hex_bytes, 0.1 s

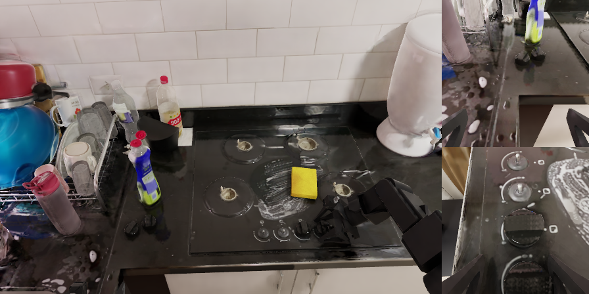R 258 829 516, -73 68 1, 2 1 100, 62. L -301 767 329, -3 34 94, 100 0 3, 99. Camera 854, -2 69 72, 100 3 0

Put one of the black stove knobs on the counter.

7FC7F881F80080080061E800800800800800800021
